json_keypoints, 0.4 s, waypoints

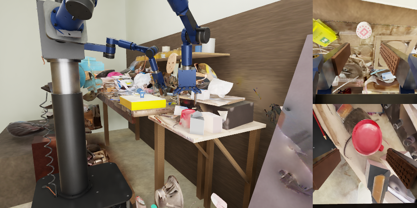R 481 -390 91, 19 21 -96, 85 -53 5, 74. L 623 109 71, 38 5 -92, -8 100 2, 52. Camera -75 -1147 261, 44 88 -18, 89 -45 0
{"right": {"points": [457.7, -415.7, 206.2, 441.0, -365.2, 88.7, 520.7, -415.1, 93.7]}, "left": {"points": [577.4, 102.4, 181.8, 620.1, 144.5, 71.8, 625.9, 72.5, 70.2]}}

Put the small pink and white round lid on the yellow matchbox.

{"right": {"points": [457.8, -415.7, 206.2, 440.7, -365.0, 88.7, 521.3, -415.5, 93.7]}, "left": {"points": [589.7, 110.1, 148.1, 611.8, 144.0, 29.2, 631.4, 73.0, 35.6]}}
